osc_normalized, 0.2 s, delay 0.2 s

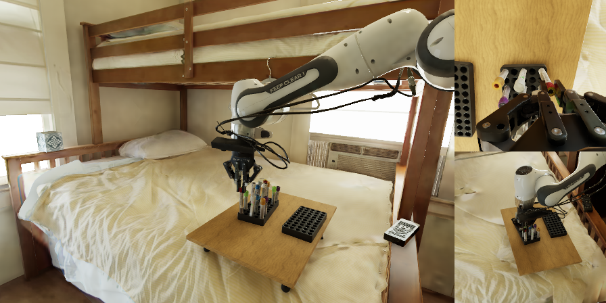R 703 21 321, -1 0 -100, 96 29 0, 16. Camera 194 599 617, 69 -69 -22, -70 -71 3

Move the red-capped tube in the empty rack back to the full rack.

[0.000, 0.000, 0.000, 0.000, 0.000, 0.000, 0.92]
